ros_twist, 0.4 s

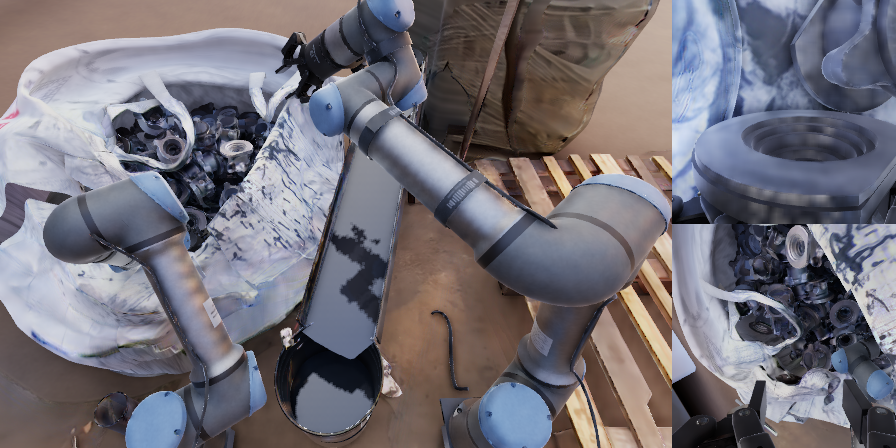R 617 95 745, 38 69 -62, -60 -32 -73, 54. L 533 452 51, -21 -26 -94, -70 -63 33, 79. Camera -123 -14 1148, 63 0 -78, -2 -100 -2

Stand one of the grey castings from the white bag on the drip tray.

right_twist: {linear: {x: -0.001, y: 0.005, z: 0.005}, angular: {x: 0.03, y: 0.01, z: -0.01}}
right_gripper: {position: 0.054}
left_twist: {linear: {x: 0.000, y: 0.000, z: 0.000}, angular: {x: 0.00, y: 0.00, z: 0.00}}
left_gripper: {position: 0.038}
